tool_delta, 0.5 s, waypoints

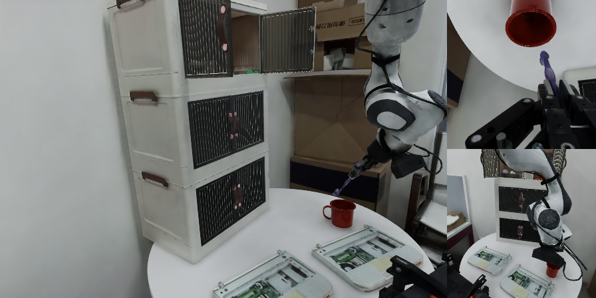R 428 354 872, -30 77 56, -87 3 -50, 13. Camera 580, -2 26 97, 100 6 0

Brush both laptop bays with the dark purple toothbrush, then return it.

R492565491485529461488
